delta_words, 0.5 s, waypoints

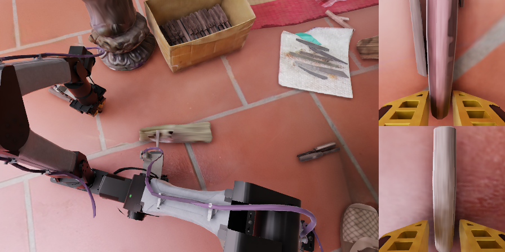R -81 690 70, 1 96 29, 100 -1 0, 24. L -301 694 320, -6 100 2, 46 1 89, 17. Camera 709, 3 94 35, 100 -3 0

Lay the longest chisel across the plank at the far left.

R right 23 up 74 away 5 tipnear 1 cw 3 close 1 L right 13 up 73 near 4 tipaway 1 cw 2 close 17
